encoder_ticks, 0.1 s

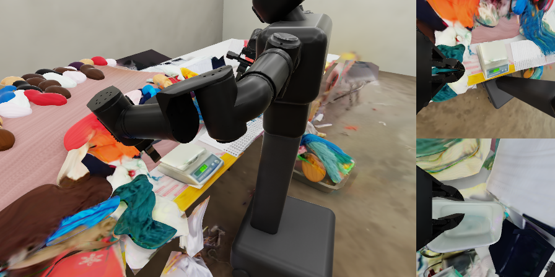R joints 97 -93 -73 -84 -76 41 5, 398 -629 105, 37 -14 -92, 11 -98 19, 36. L joints 78 90 64 -98 16 -23 -77, 322 389 212, -14 -39 -91, -90 43 -4, 0. Camera -113 920 736, 35 -75 -56, -91 -42 0
3151,986,1216,1087,1188,2510,2106,36,2935,3073,2779,935,2232,1782,1175,0

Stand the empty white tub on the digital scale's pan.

3162,971,1224,1096,1177,2497,2093,52,2935,3073,2779,935,2232,1782,1175,0
